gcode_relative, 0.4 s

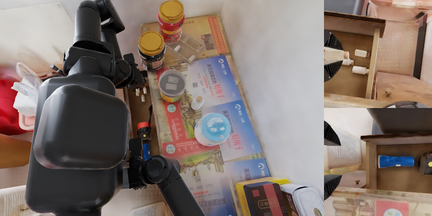R 130 -123 87, 1 -10 -99, 99 10 0, 49. L 96 333 -17, -6 11 -99, 98 21 -3, 17. Camera 208 -77 943, 2 29 -96, 100 -7 0

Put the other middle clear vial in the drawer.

T1 G91 G1 X0.0 Y0.0 Z0.0 A0.0 B0.0 C0.0 S49.8
T2 G91 G1 X-12.6 Y-12.0 Z-73.8 A2.4 B5.7 C-4.4 S1.8
